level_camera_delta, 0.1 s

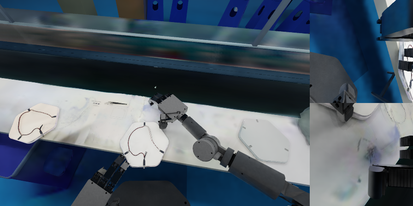R 42 591 322, -19 98 1, 12 3 -99, 122, tips -59 -30 151, -102 -169 146, -78 -189 142, -6 -90 64. L -157 632 15, 23 95 20, 7 -22 97, 124, tips -62 49 146, -89 183 128, -72 217 120, -11 105 32. Camera 623, 1 83 56, 100 -1 0

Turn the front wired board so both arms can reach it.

R487499511501496499502t500500500i500500500m500500500r500500499 L516500487499494499501t501500500i500500500m499501499r500500500
